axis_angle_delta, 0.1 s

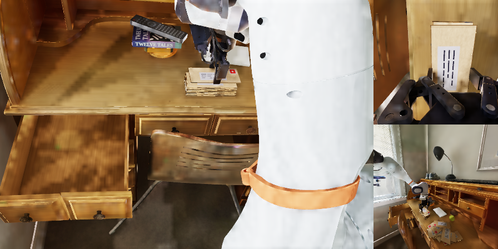R 602 -165 62, -1 0 -100, 98 -21 -1, 69. Camera -70 233 713, 58 -29 -76, -32 -94 11

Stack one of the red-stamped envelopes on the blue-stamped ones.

position: 0.3 0.3 -0.6; rotation: -0.39 -0.52 -0.76 0.9; gripper: 4.0
